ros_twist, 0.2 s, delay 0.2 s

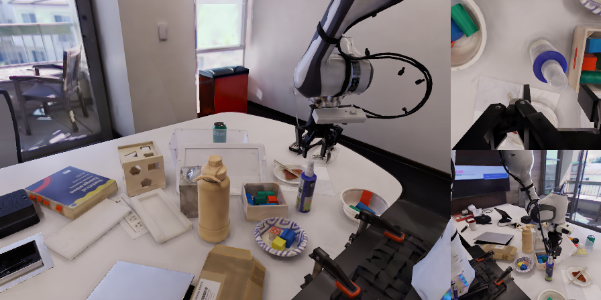R 431 -222 211, 0 0 -100, 59 81 0, 55. Camera 35 516 639, 65 -60 -47, -67 -75 2

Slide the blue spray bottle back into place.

twist: {linear: {x: -0.004, y: 0.025, z: -0.072}, angular: {x: 0.01, y: 0.01, z: -0.01}}
gripper: {position: 0.055}
